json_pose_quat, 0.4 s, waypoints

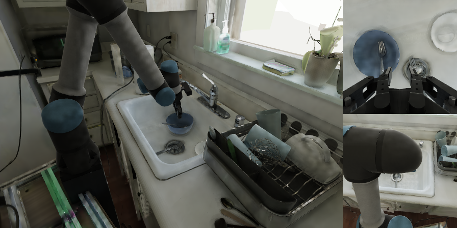R 508 133 -2, 21 5 -98, -22 -97 -10, 33. Camera 82 -623 555, 38 75 -54, 89 -46 -1
{"arm": {"position": [0.508, 0.133, -0.002], "rotation": [0.039, -0.987, 0.115, -0.103], "gripper": 0.033}}

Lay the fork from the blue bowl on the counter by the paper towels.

{"arm": {"position": [0.451, 0.198, -0.053], "rotation": [0.049, -0.997, 0.023, -0.064]}}
